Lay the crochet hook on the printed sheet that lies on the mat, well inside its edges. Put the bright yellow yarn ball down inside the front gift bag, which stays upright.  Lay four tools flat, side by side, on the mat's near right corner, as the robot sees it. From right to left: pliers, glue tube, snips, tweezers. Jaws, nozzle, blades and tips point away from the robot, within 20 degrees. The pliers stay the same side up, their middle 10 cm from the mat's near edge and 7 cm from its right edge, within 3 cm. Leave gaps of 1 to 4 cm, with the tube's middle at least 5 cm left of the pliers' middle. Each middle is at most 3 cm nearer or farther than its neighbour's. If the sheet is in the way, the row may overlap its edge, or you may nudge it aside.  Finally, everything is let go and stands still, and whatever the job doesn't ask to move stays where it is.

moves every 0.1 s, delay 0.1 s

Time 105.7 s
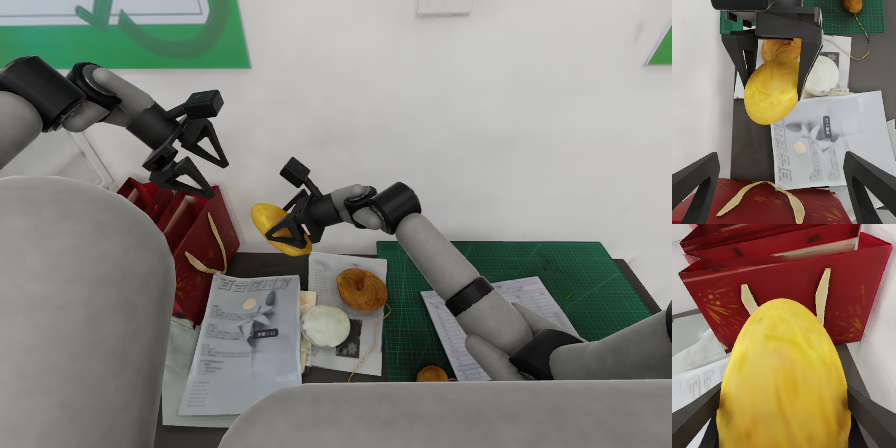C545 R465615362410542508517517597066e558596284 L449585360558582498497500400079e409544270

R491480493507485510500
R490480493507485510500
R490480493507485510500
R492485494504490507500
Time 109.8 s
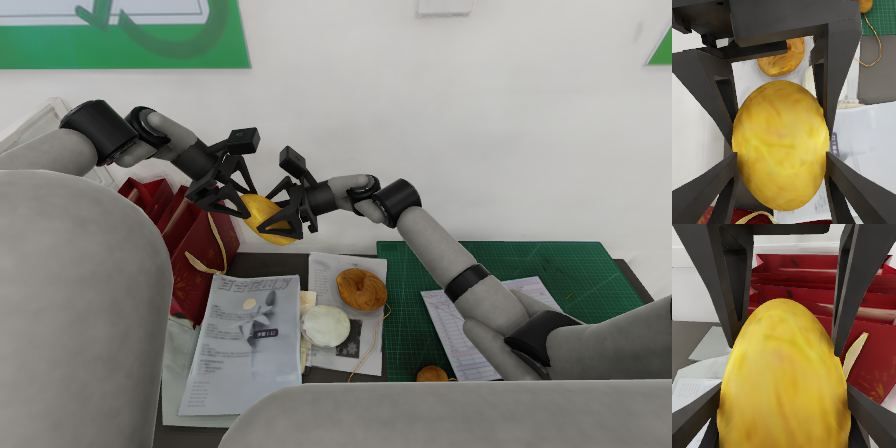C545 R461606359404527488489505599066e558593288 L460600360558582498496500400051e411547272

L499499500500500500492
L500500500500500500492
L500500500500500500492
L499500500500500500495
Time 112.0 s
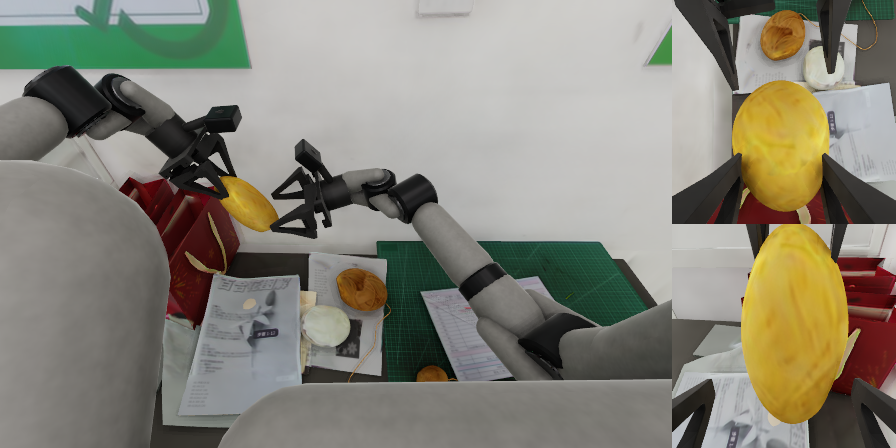C545 R469603360404526488489504599087e562593287 L450590362549587498496501400046e411542272

R530495503 L484493511500501517500e507482511
R517496501 L487497510500501517500e508483512
R506499500 L485494512501501518500
L482491514502501517500
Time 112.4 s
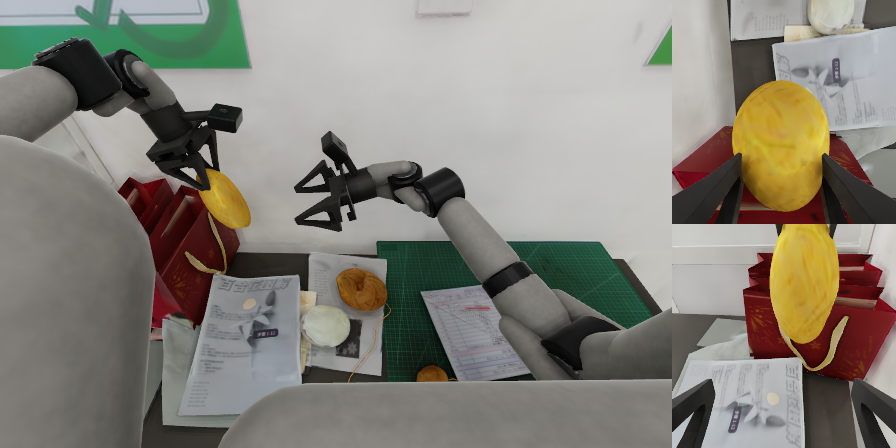C545 R478602362404526489490504599087e567593286 L442589366525597498494500400046e413537276

L479497512501501517500
L472501508500500513500e507485506
L469499507500500509500e505482504
L468493508501500507500
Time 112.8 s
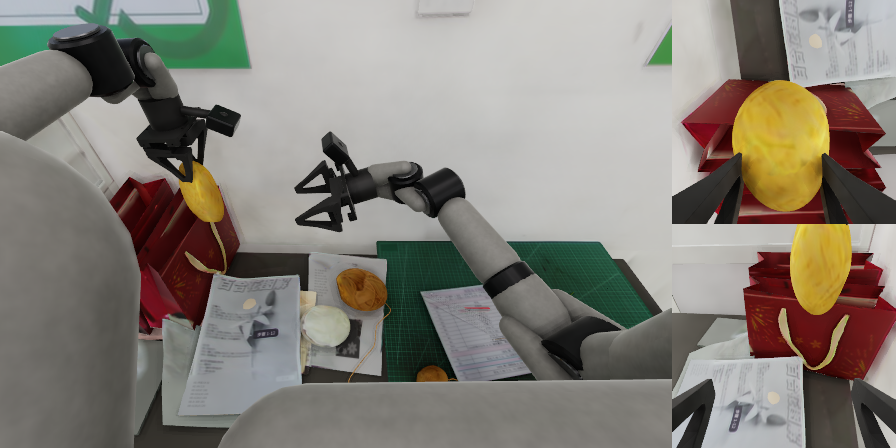C545 R478602362404526489490504599087e567593286 L432590369504600498492498400046e416534279

L482492507502500504500
L489497503
L487499501e502490501
L482499501e503488500
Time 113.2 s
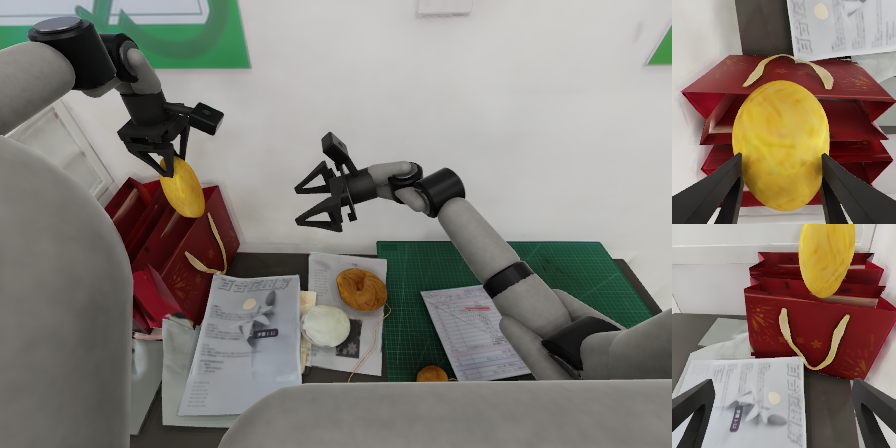C545 R478602362404526489489504599087e567593286 L424588371500600499492499400046e416531280

L486497502
L490495503
L493497502
L493498502
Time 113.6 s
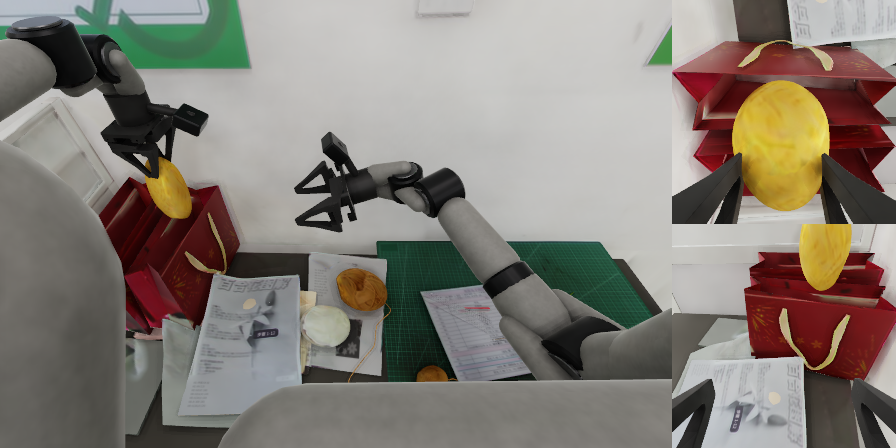C545 R478602362404526489489504599087e567593286 L419588371499600499493499400046e417529280

L493499502e504491502
L493499501e504490502
L495496502
L499494504
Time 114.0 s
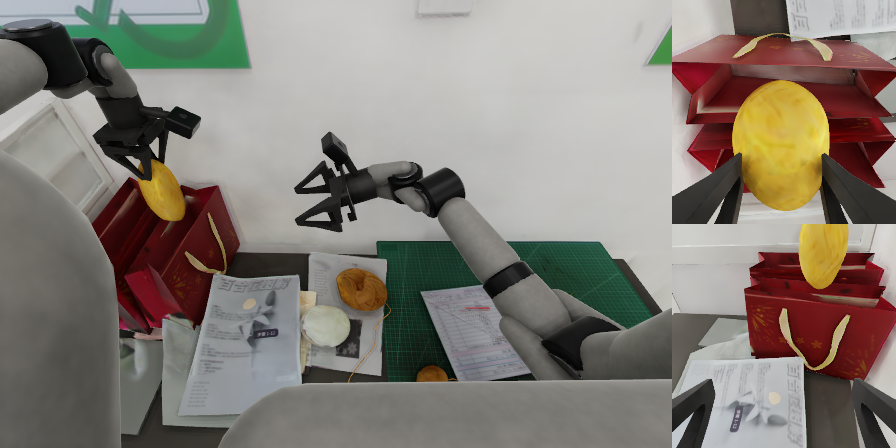C545 R478602362404526489489504599087e567593286 L415589371499600498493498400045e418527281

L501497502
L501498501
L500498501
L500498501
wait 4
L499514502
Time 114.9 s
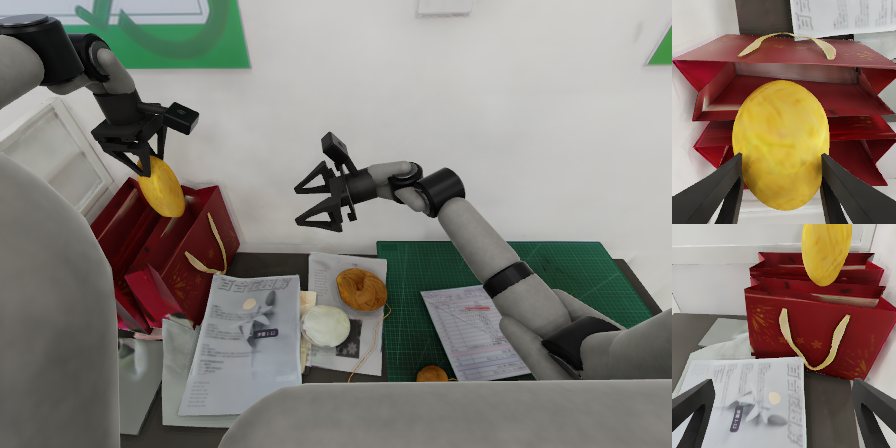C545 R478602362404526489489504599087e567593286 L415588372499600499493499400045e418527281

L498529504500498500500
L498539504
L499544500
L500542499
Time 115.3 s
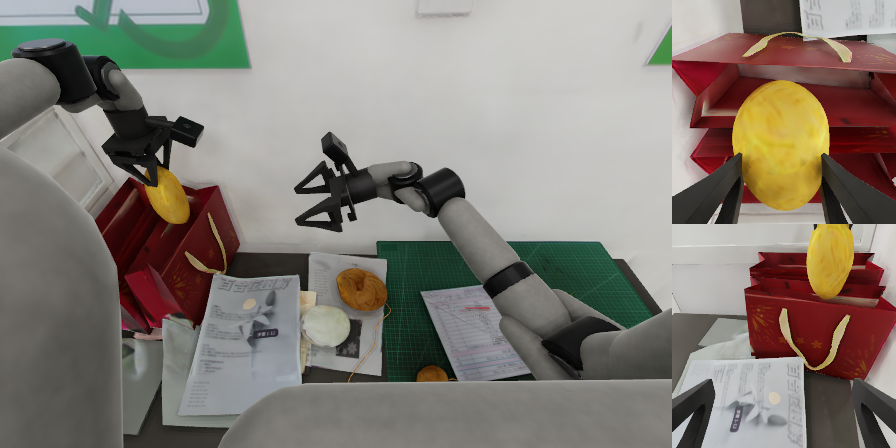C545 R478602362404526489489504599087e567593286 L415597374500600501494501400045e419531283

L501537499
L501538498
L501540498
L500538498e507515508
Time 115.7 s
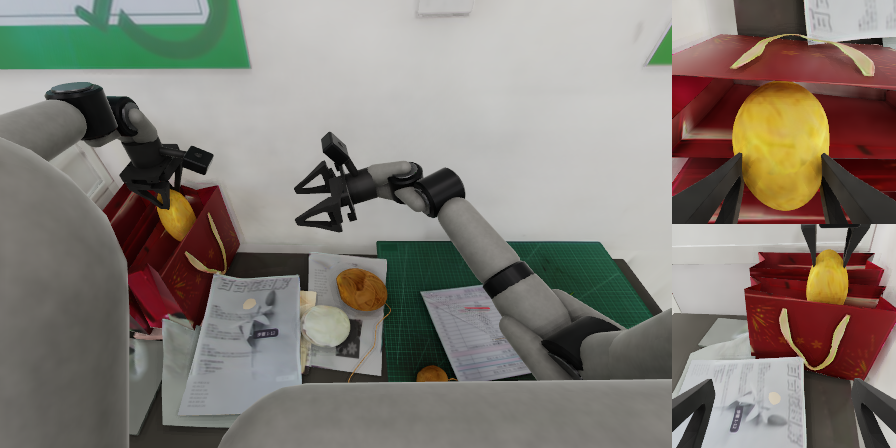C545 R478602362404526489489504599087e567593286 L414611374500600501495501400045e420538285

L501539498e508516508
L501537497
L503533498
L502523497
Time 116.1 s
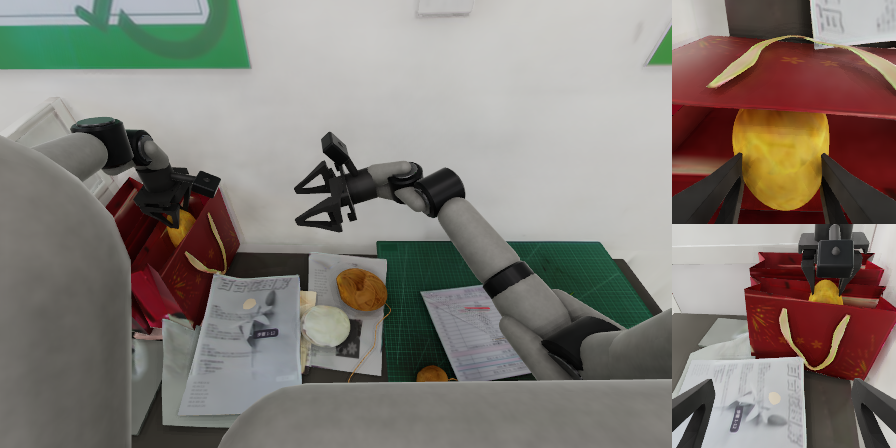C545 R478602362404526489489504599087e567593286 L414625374500600500495500400045e423543288

L502517498
L501516499
L500517499
L501516497
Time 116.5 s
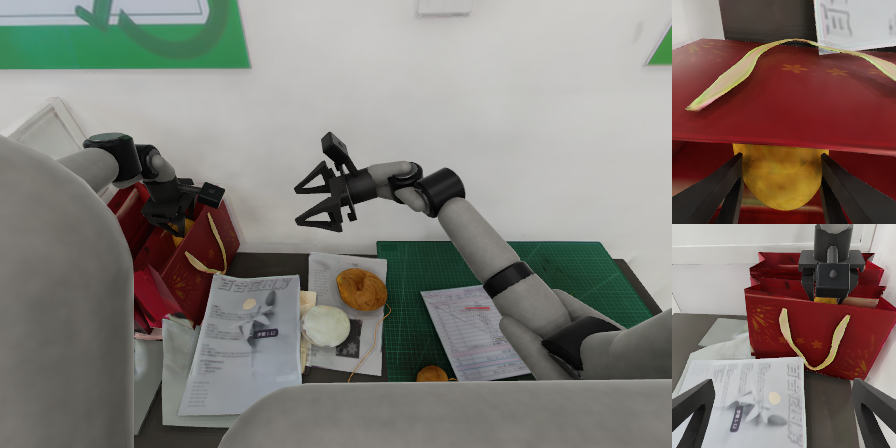C545 R478602362404526489489504599087e567593286 L414631375500600500495500400045e425547290

L501513498
L501510498
L500510498
L500511498
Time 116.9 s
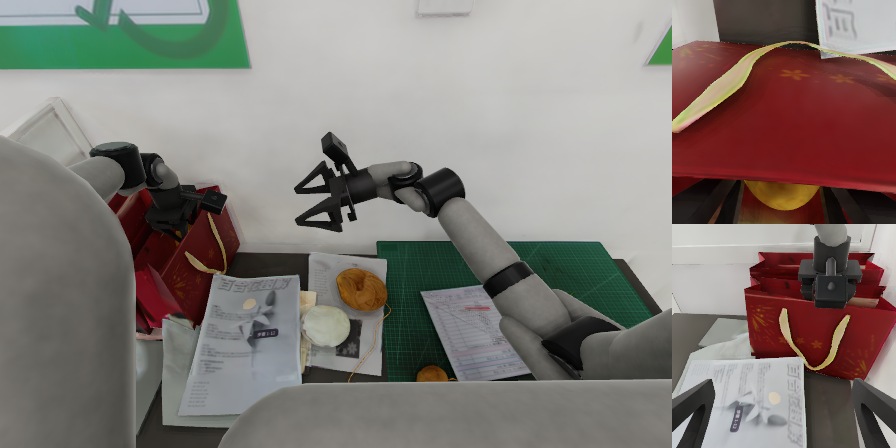C545 R478602362404526489489504599087e567593286 L414634375500600500495500400045e426549291

L500511498
L501508497
L501505498499499500528
L500504498499499500528
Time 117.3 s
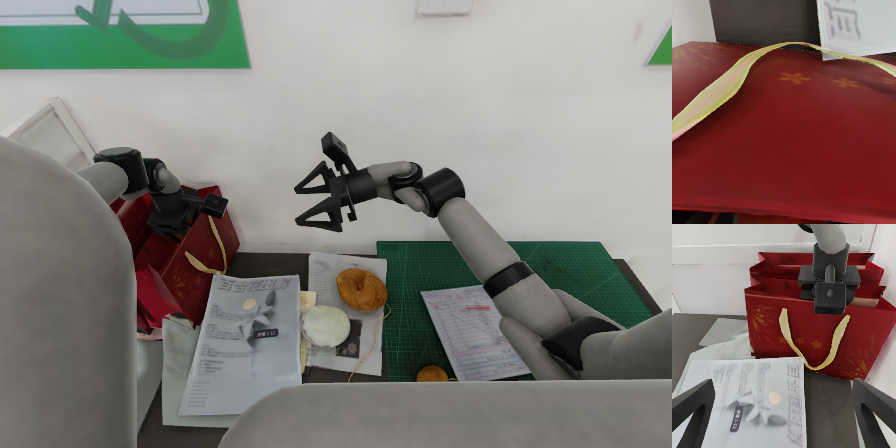C545 R478602362404526489489504599087e567593286 L414637374500600500495500400050e427551291

L500503498499500500518
L499503497
L499503497
L500503497
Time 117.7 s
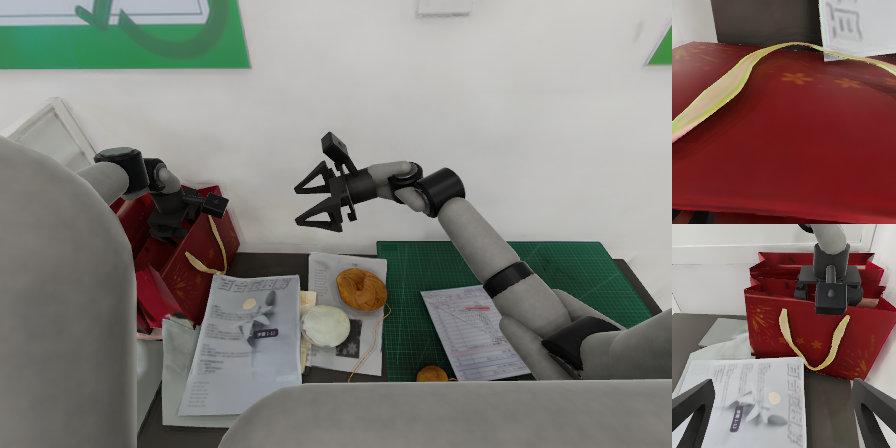C545 R478602362404526489489504599087e567593286 L414637375500600500495500400071e427551292

L500502498
hold
hold
hold
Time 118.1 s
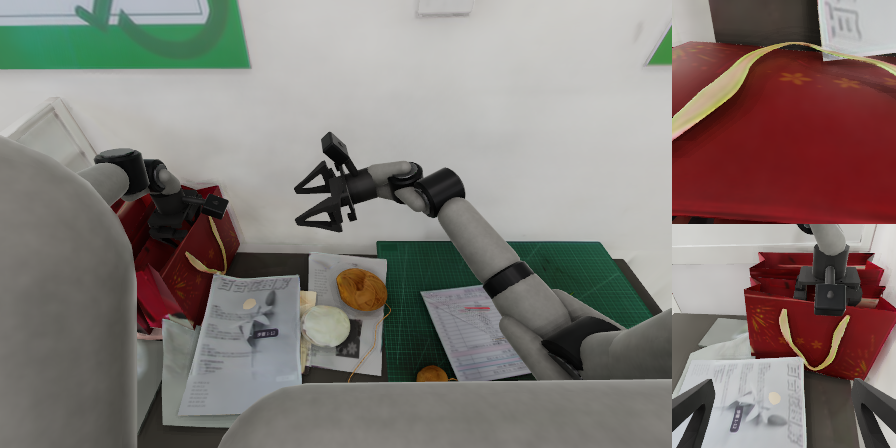C545 R478602362404526489489504599087e567593286 L414637374500600500495500400071e427551291

hold
L501491499
L501480499
L500465500
L493453502
L492443505
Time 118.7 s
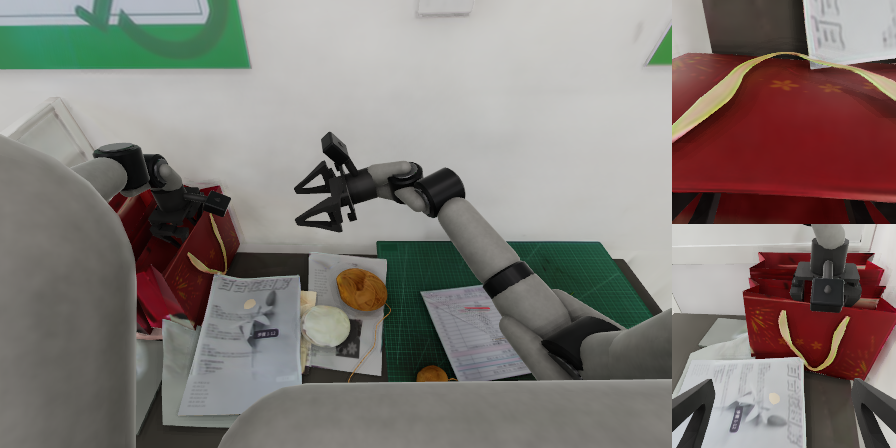C545 R478602362404526489489504599087e567593286 L417632373501600498494498400071e425548289

L495443504
L496444502
L496445501
L496464501
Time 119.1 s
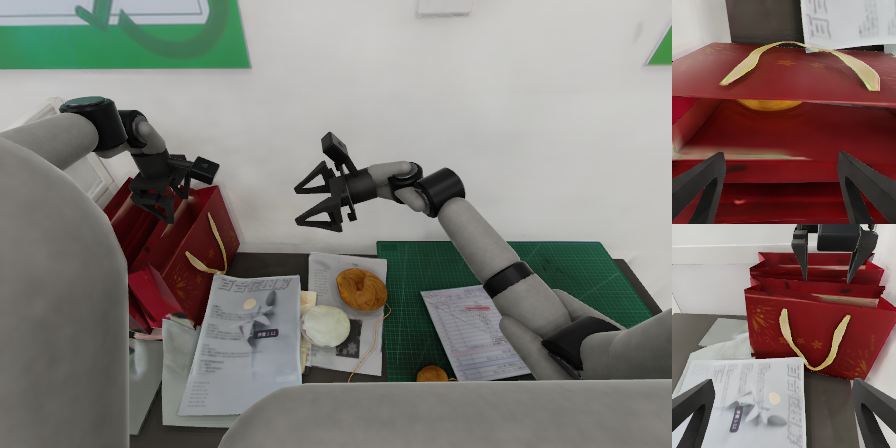C545 R478602362404526489489504599087e567593286 L416612374501600499494499400071e421538286

L496483500
L499495499
L500497498
L500497499
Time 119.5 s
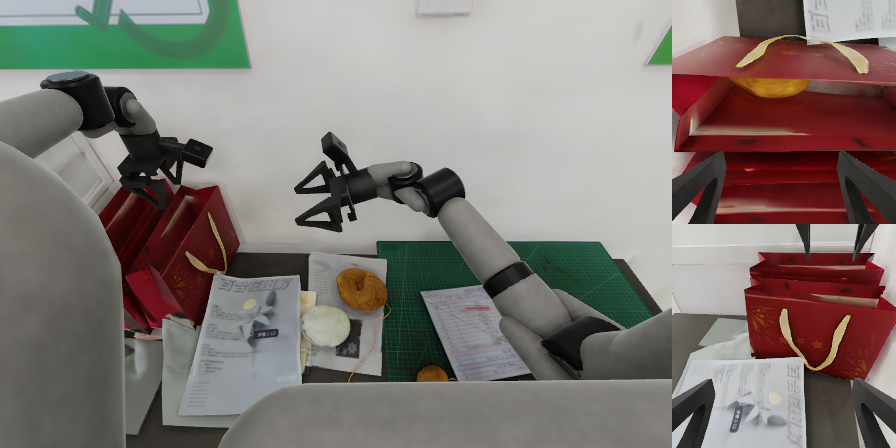C545 R478602362404526489489504599087e567593286 L415606375500600500494500400071e420535285

L499497499
L499497499
L499497499
L499498500
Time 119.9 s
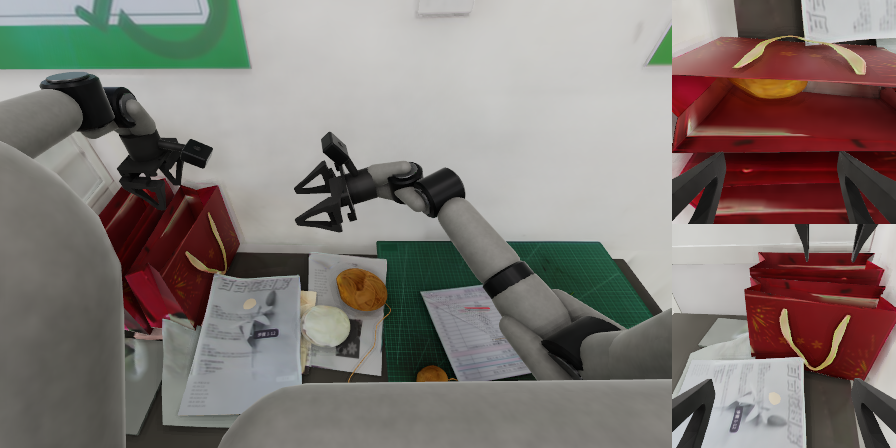C545 R478602362404526489489504599087e567593286 L415606374500600500494500400071e420534285

hold
hold
hold
hold
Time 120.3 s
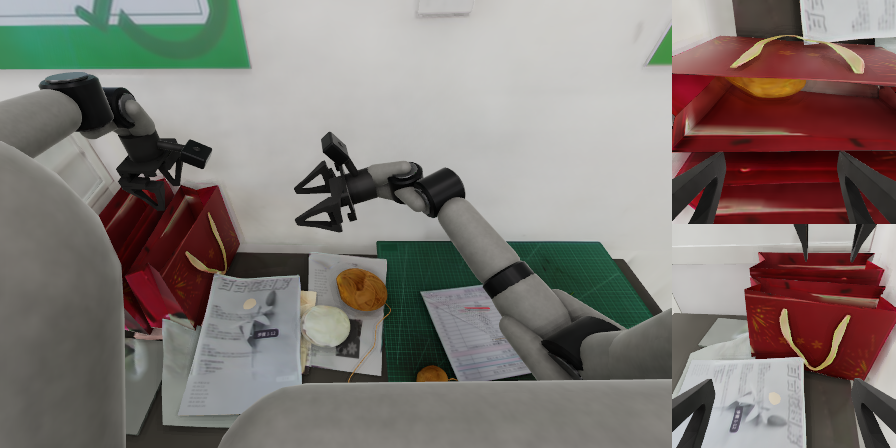C545 R478602362404526489489504599087e567593286 L415606374500600499495499400071e420534285

hold
hold
hold
hold
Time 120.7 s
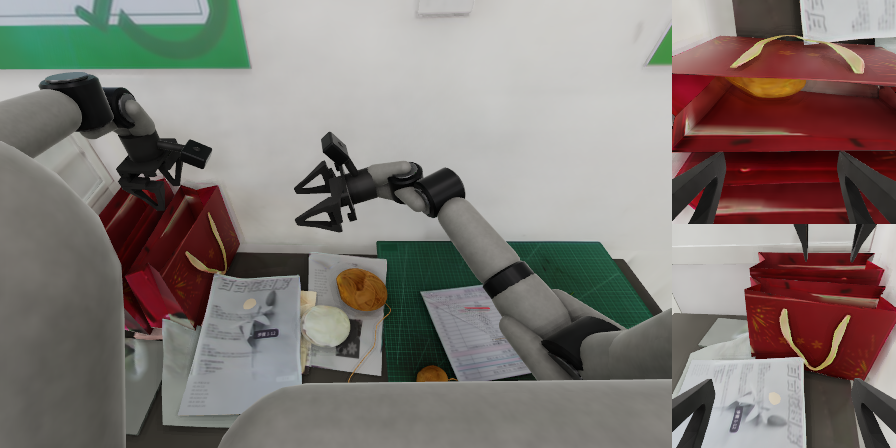C545 R478602362404526489489504599087e567593286 L415606374500600499495499400071e420534285

hold
hold
hold
hold
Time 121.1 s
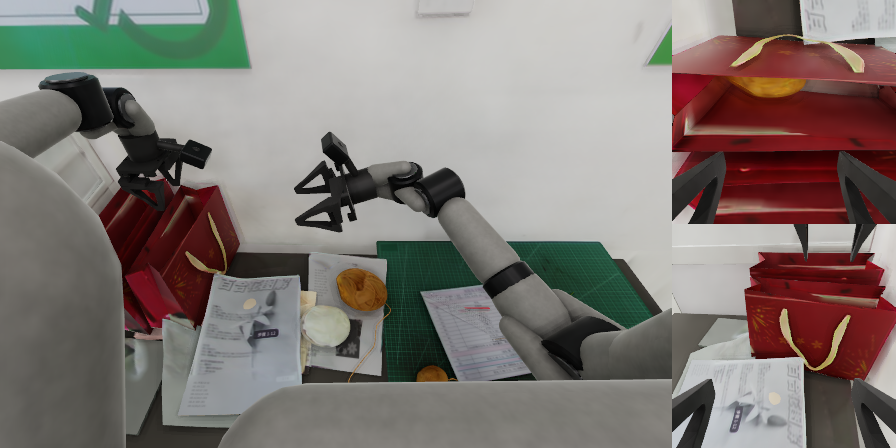C545 R478602362404526489489504599087e567593286 L415606374500600499495499400071e420534285

done
